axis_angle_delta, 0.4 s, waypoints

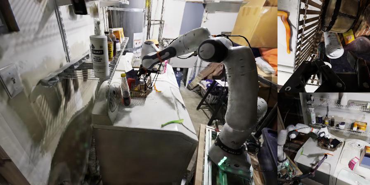R 672 -327 107, 18 -22 -96, 78 63 0, 53. Camera 265 658 630, 34 -78 -53, -90 -43 6

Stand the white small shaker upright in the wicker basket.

position: -1.9 1.1 11.4; rotation: 0.67 0.63 0.39 1.2; gripper: 8.1
